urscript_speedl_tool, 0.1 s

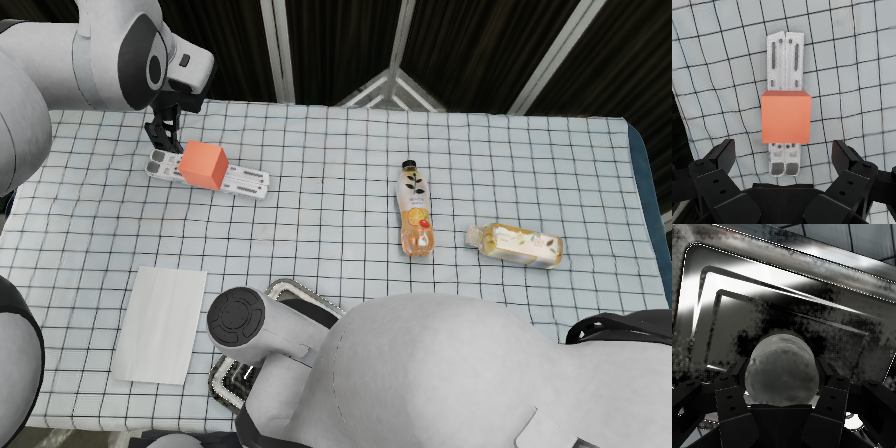R -95 817 67, 3 100 -3, -27 -2 -96, 56. L -256 661 436, 0 100 0, -23 0 -97, 85. Camera 845, 2 93 36, 100 -2 0

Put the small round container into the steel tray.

speedl(in_tool([0.000, 0.000, 0.000, 0.00, 0.00, 0.00]), a=5) # right
rq_move(205) # right
speedl(in_tool([0.000, 0.000, 0.000, 0.00, 0.00, 0.00]), a=5) # left
rq_move(0) # left
